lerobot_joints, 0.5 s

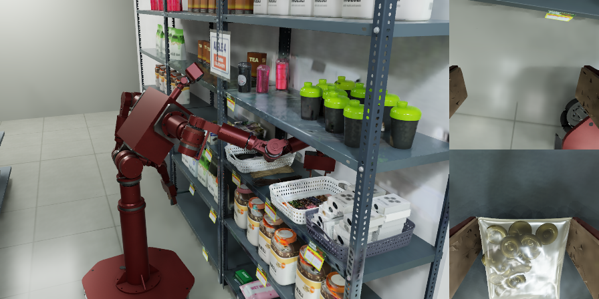R joints 16 51 68 -45 47 105 -59, 760 -542 22, 8 14 -99, 74 -67 -4, 57. L joints 63 89 -75 -78 8 53 -19, 383 405 -417, 23 0 -97, 1 -100 0, 74. Base. Head -30 56. Camera -485 -1848 814, 46 82 -34, 87 -49 0
{"right_j1.pos": 16.0, "right_j2.pos": 51.3, "right_j3.pos": 67.7, "right_j4.pos": -45.4, "right_j5.pos": 46.8, "right_j6.pos": 105.5, "right_j7.pos": -59.2, "right_grip.pos": 77, "left_j1.pos": 62.8, "left_j2.pos": 89.5, "left_j3.pos": -74.9, "left_j4.pos": -77.7, "left_j5.pos": 7.8, "left_j6.pos": 52.6, "left_j7.pos": -19.4, "left_grip.pos": 100, "forward.pos": 0.0, "left.pos": 0.0, "turn_left.pos": 0.0, "pan.pos": -30.1, "tilt.pos": 56.1}

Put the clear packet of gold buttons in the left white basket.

{"right_j1.pos": 9.3, "right_j2.pos": 44.6, "right_j3.pos": 78.9, "right_j4.pos": -48.1, "right_j5.pos": 64.8, "right_j6.pos": 107.0, "right_j7.pos": -64.3, "right_grip.pos": 61, "left_j1.pos": 62.8, "left_j2.pos": 89.5, "left_j3.pos": -74.9, "left_j4.pos": -77.7, "left_j5.pos": 7.8, "left_j6.pos": 52.6, "left_j7.pos": -19.4, "left_grip.pos": 100, "forward.pos": 0.0, "left.pos": 0.0, "turn_left.pos": 0.0, "pan.pos": -30.1, "tilt.pos": 56.1}
